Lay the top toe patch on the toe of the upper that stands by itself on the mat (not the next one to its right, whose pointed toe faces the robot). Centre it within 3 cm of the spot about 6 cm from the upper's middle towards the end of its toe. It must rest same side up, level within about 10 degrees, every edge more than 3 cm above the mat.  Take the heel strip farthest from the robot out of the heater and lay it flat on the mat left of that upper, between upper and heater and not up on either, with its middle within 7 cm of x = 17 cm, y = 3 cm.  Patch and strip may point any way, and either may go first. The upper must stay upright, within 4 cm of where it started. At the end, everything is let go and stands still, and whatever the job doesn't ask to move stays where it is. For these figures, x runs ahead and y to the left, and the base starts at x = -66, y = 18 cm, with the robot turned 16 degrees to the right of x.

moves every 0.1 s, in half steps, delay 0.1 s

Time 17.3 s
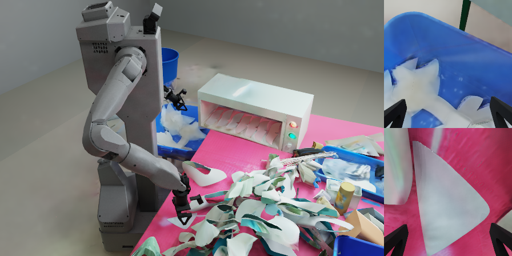C534 R489823530501600491525491404089e406698519 L489818787571570514519500402090e357752733 E500533

R516488492
R504496498
R498500500
hold
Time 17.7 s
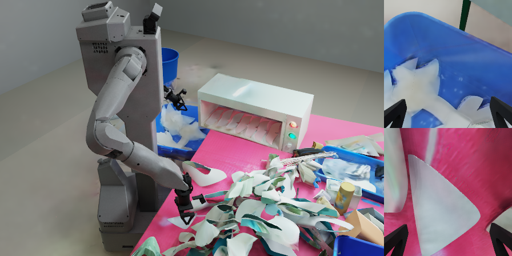C534 R492821529503599490526489404089e410696518 L489818787571570514519500402090e357752733 E500533

R504496498
R504496498
R502496498
hold
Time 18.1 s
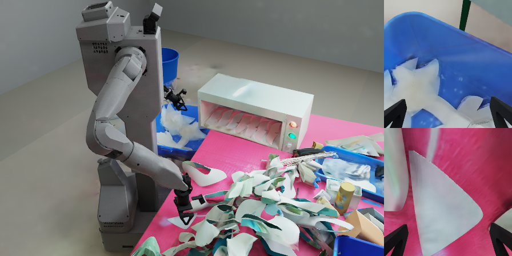C534 R491822529502599490526490404089e410696518 L489819787571570514519500402090e357752733 E500533

hold
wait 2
R496502500
R494506500500504500500
R494510500e522484494
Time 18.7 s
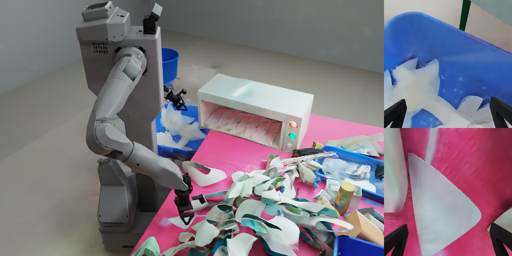C534 R491821529503599490526489404089e410696518 L489818787571570514519500402090e357752733 E500533

R496512504e530478492
R506500498
R524488490
R514494496e526480494
